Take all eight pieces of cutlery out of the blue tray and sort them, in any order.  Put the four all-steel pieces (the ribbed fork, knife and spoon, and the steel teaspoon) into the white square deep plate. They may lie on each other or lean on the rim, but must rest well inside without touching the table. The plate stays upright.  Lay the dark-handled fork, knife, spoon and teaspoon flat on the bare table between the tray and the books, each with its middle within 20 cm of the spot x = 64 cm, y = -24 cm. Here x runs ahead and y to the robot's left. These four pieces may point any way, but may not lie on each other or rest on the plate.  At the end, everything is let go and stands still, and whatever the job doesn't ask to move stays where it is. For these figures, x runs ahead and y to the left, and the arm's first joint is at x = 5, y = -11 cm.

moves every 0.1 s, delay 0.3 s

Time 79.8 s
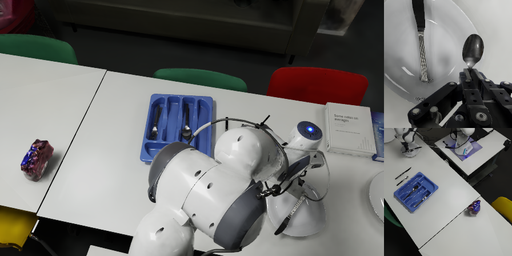C557 R584754356502600497422503562008e507620298

R507527489503502501493
R502532496503501501493
R499533502
R498529504503500501493
R499523505503500501493
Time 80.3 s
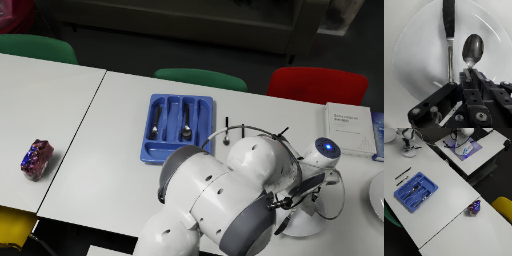C557 R592757345501600497425503567008e511621297

R500517505503500501493
R500514506503501501493
R501510506503501501493
R501510507504501501493
R502511507504500501493
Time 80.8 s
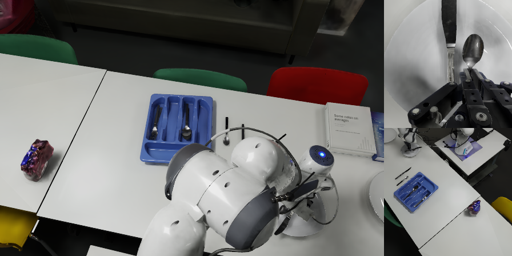C557 R591766344501600497425503566008e514625300

R502512507503500501493
R502511506503500501493
R502508506503501501493
R502506507503501501493
R502504507503501501493
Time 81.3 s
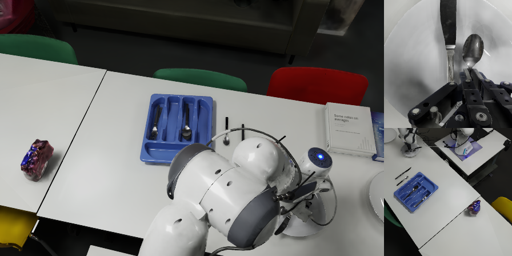C557 R591769344501600497425503566008e515626301

R501504507503501501493
R501504506503501501493
R501504505503500501514
R501503503502500501514
R501502501501500500514
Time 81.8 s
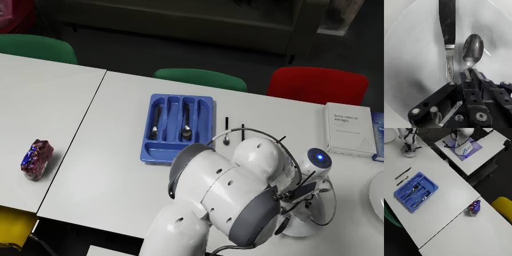C557 R591770345501600498426502567008e515627301

R501500501500500500505
hold
hold
hold
hold
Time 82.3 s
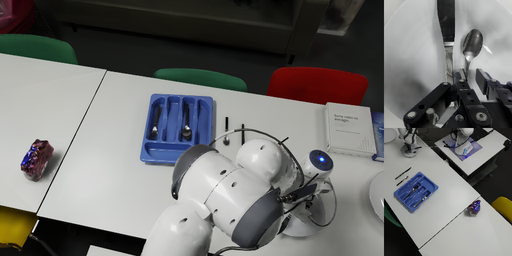C557 R591771346500600500426500567022e517628301

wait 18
R499489500
R499477500
R497464502
R495453505501499500500
R485455513501497500500
R476463519501496500500
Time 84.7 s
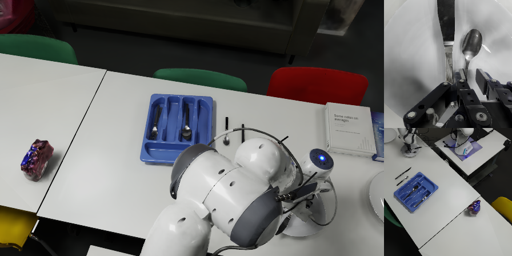C557 R591770346500600499426501567022e516628301

R467476525500495500500
R462488527499494500500
R461495528499494500500
R462497528500494500500
R463497528500494500500
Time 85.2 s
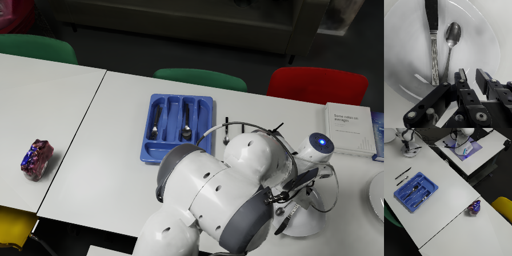C557 R588757352500600500423500563022e510621298

R465496528500494499500
R466495529500494499500
R466494530501494499500
R467494531501494499500
R468494533501494499500
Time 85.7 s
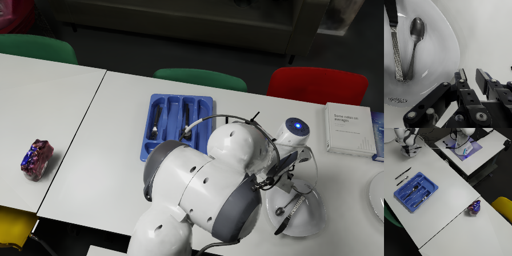C557 R572757365499600499417500555022e505621301

R469494534501494499500
R469495534501494499500
R469497534501494499500
R470499534500494500500
R471501535500494500500
